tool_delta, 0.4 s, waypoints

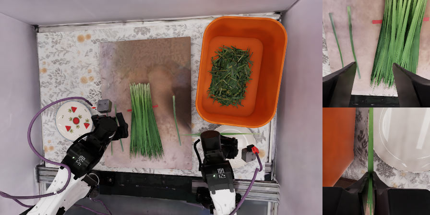R 120 763 -173, 41 88 25, 5 25 -97, 7. L -283 719 -131, -2 92 39, 99 -3 11, 59. Camera 872, -15 99 -8, 99 15 0

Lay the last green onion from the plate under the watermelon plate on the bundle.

R397534410509492461499 L514357487504511499529
